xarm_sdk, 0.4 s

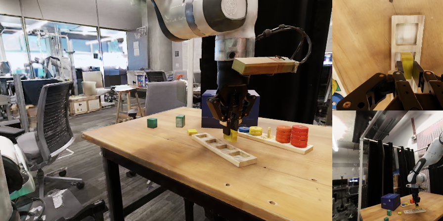R 503 -27 65, 2 1 -100, -95 32 -1, 16. Camera 59 -307 224, 63 75 -21, 76 -65 -3
arm.set_servo_cartesian([503.0, -26.7, 65.4, -179.3, 0.7, -108.5])
arm.set_gripper_position(162)

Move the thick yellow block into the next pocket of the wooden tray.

arm.set_servo_cartesian([498.9, -14.4, 48.5, -180.1, 0.2, -108.5])
arm.set_gripper_position(0)
